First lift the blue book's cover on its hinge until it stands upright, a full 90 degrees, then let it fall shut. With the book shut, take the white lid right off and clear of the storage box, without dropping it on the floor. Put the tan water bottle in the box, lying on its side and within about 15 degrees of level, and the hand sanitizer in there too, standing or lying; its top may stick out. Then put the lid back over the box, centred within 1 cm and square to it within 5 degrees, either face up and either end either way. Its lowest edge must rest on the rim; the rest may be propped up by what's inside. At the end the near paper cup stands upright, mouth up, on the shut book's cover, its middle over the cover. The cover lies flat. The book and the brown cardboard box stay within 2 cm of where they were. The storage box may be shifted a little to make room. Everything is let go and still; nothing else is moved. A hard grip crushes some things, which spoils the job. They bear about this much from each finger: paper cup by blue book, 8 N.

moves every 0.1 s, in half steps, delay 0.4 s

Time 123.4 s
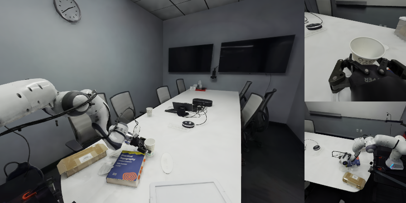C517 R499655449588547498498499400088e406539376

hold
hold
hold
hold
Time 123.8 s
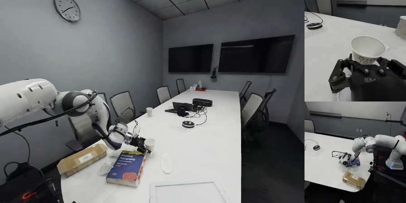C517 R498655450588548498498500400088e407540376

hold
hold
R500498500499500498490
R500498500499500498490
R500498500499500498492
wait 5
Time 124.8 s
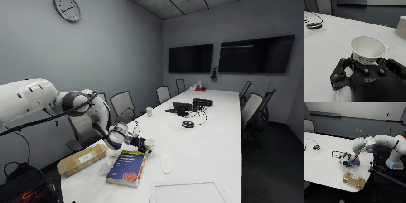C517 R498655450588548498498500400077e407540376

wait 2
R498490501
R498480501
R500466500
R499452498
R499432496
R497420491
R483402474499504503500
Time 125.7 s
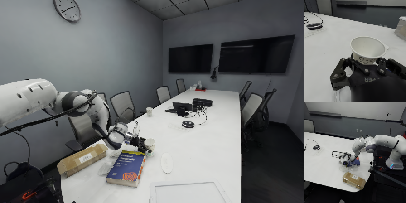C517 R498655450588547498498499400077e407539376

R471390459499506503500
R440388428497516503500
R414392400497524505500
R420422407500522506500
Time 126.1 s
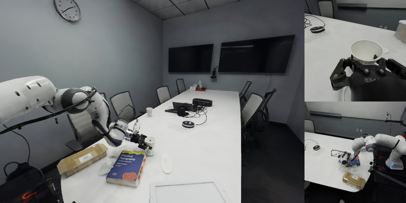C517 R499648452589546499498501400077e406535376

R416448402501522508500
R419468397503524508500
R415478387502526506500
R433482407504522505500
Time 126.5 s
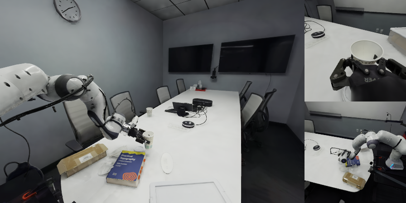C517 R495634449589544494494499400077e403521376

R429482410504522505500
R428482406504524505500
R419482399504526505500
R433482413506522504500
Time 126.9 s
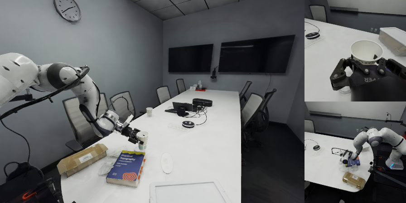C517 R485630439588545487486498401077e399511375

R431482414506522504500
R429484408505524503500
R422484402505526503500
R430502412505522503500
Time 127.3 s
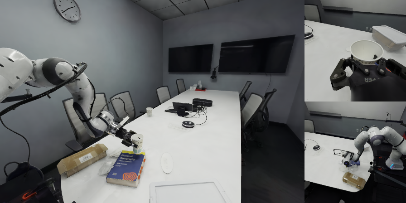C517 R477630431587545480479498402077e396506375

R443518424505520503500
R461514441503516503500
R478522455503512503500
R486528465505510503500
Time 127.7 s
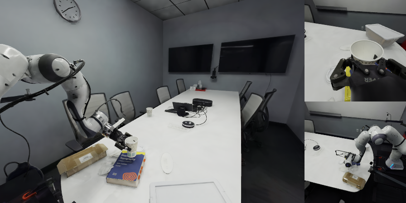C517 R468630422585545474471498404077e393503374

R490534470504510501500
R491536473505510503500
R491532480505508503500
R493528485505508503500
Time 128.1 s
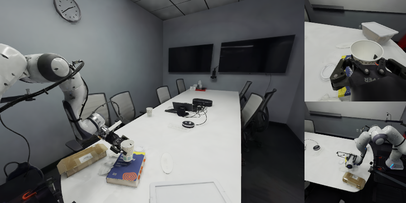C517 R463633417584546471468498405077e392503374

R494526489507508502500
R495526491507508502500
R495526491507508502500
R495526491507508502500
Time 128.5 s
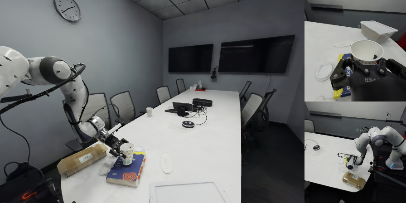C517 R462638415584546470467497406077e392505375

R495520491505508503500
R495514491505506503500
R494510489505506503500
R494506489505506503500
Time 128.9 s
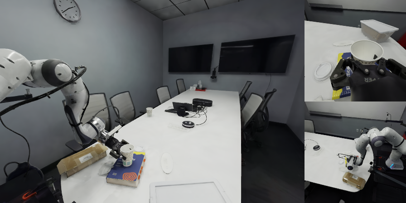C517 R462640415584545469467498406077e392507376

R494504489507508502500
R494504489507508502500
R494504489505506503500
R496504493503504503500
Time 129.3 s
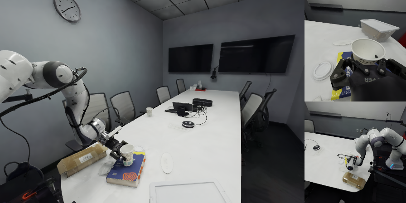C517 R462642415584545469467497406077e392509377

R497502492
R500500494
R503498495
R503496495
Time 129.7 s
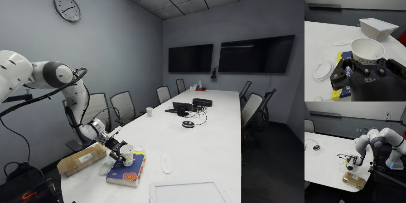C517 R462643415583546469465499406077e392509377

R501496496
R499496496
R497496497
R497496499
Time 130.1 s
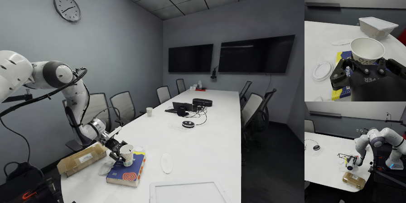C517 R462643414582547468464500407077e392509377

R497496499
R498494501
R500494500
R500494500
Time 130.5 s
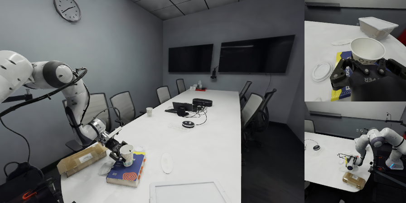C517 R462643414582547468464499407077e392509377

hold
hold
hold
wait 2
R500502500500500500510
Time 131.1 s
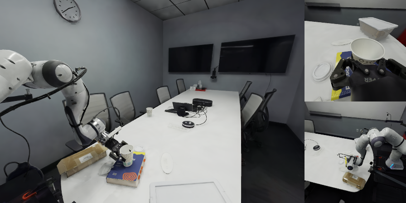C517 R462642414582547468464499407077e392508376

R500502500500500500510
R501502502500500500508
hold
hold
hold
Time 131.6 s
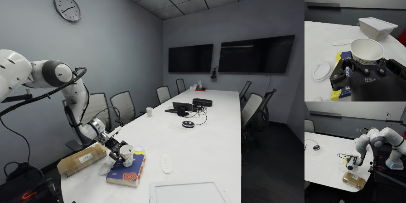C517 R462642414582547468464499407084e392508376

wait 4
R489500506
R478500510
R458498519
R441496524
R431482527
R429468528
R431436526
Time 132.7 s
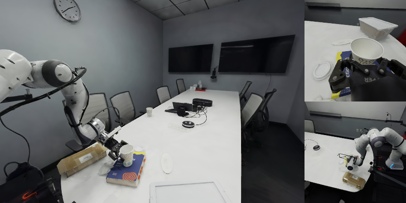C517 R460642414582547468464499407088e391508377

R432408525
R439398521
R445398512
R463426498
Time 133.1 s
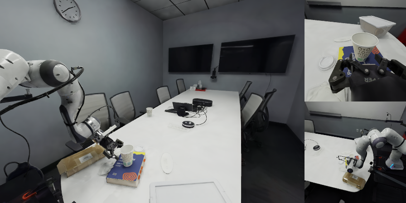C517 R450641419582548470465500406088e387507377

R481454487494502500500
R494476481492502501500
R498488482492500501500
R499492484492500501500
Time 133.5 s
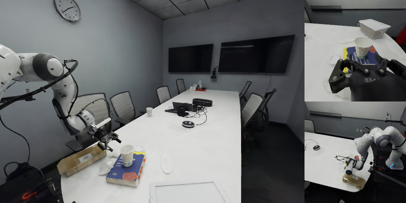C517 R441629424583548470464503407088e382500375

R500490487494500500500
R499490492
R499490496
R499494498
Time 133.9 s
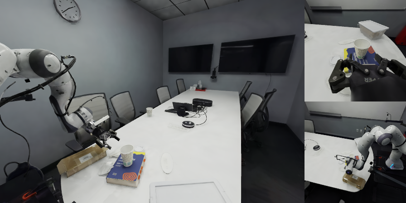C517 R440626424582548470464502407088e382497374

hold
hold
hold
hold
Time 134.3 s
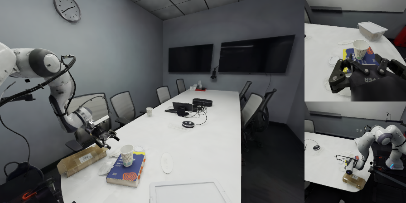C517 R440625423583547469464500407088e382497373

hold
hold
hold
hold
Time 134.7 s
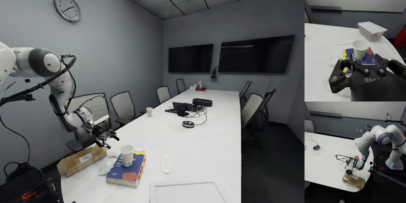C517 R440625422582547468464500407088e382496373

hold
hold
hold
hold
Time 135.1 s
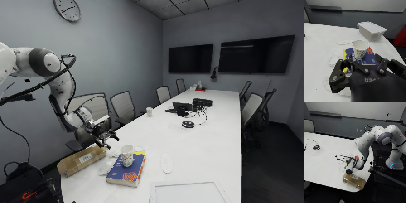C517 R440625422582547468464500407088e382496373

hold
hold
hold
hold
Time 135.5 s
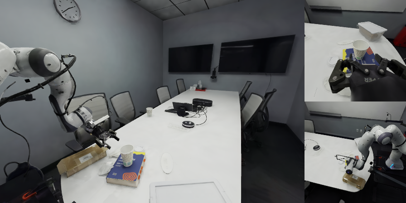C517 R440625422582547468464500407088e382496373

done
